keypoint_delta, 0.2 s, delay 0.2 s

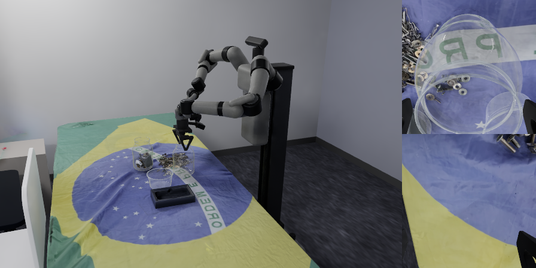R -71 681 1986, 1 100 2, -95 2 -32, 89. L -87 668 1676, 0 100 0, 34 0 -94, 89. Camera 822, 0 34 94, 100 0 0

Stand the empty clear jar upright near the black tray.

L500500500490500526509500474
